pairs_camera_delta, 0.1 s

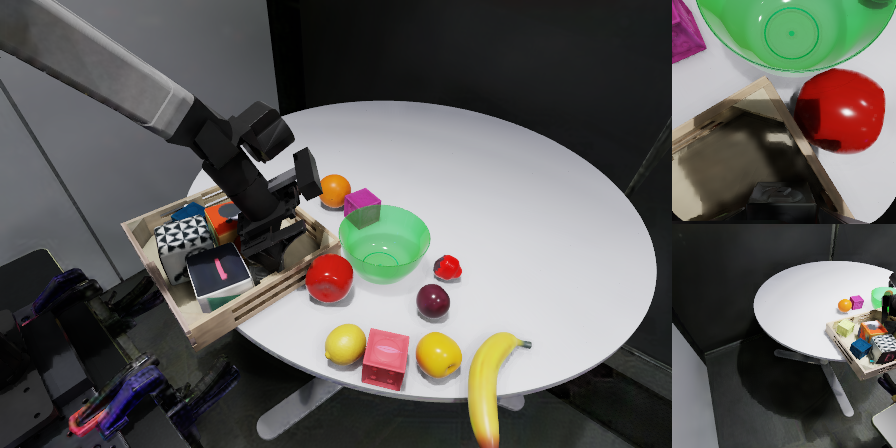R -110 50 599, 43 63 65, 16 65 -74, 62. Camera 484, 0 -76 -65

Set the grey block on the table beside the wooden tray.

position x=-1 y=+0 z=+0 rotation rx=-0.5 ry=-0.3 rz=+0.4 grip=-6
